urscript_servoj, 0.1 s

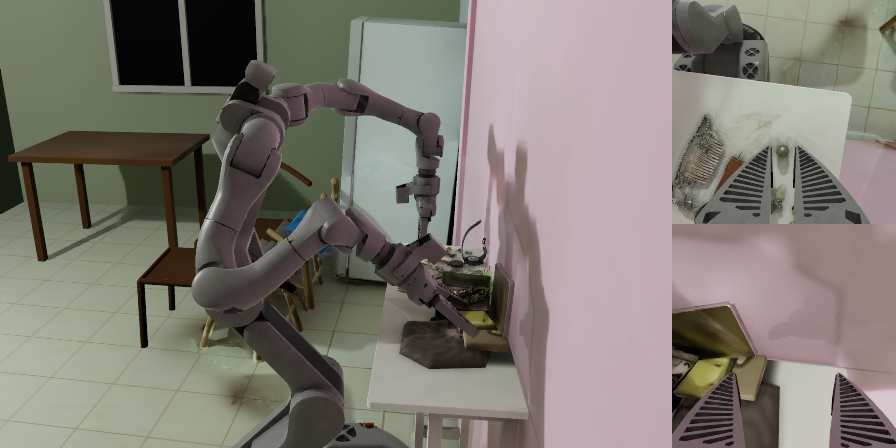R joints -96 -25 31 -151 74 -76 -34, 324 -314 142, 77 3 -63, 3 -100 -2, 119. L joints -24 65 113 -83 45 -67 -38, 319 384 32, -2 0 -100, 3 100 0, 29. Base. Camera 27 -1571 821, 0 94 -34, 100 0 0
servoj([-1.6687, -0.4407, 0.5485, -2.6293, 1.2865, -1.3293, -0.5903]) # right
rq_move(2) # right
servoj([-0.4192, 1.1366, 1.9794, -1.4449, 0.7828, -1.1623, -0.6669]) # left
rq_move(194) # left
set_base([0.000, 0.000, 0.0000])

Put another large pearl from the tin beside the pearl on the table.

servoj([-0.4737, 1.1471, 1.9953, -1.4676, 0.6864, -1.1855, -0.7550]) # left
rq_move(191) # left
set_base([0.000, 0.000, -0.0001])
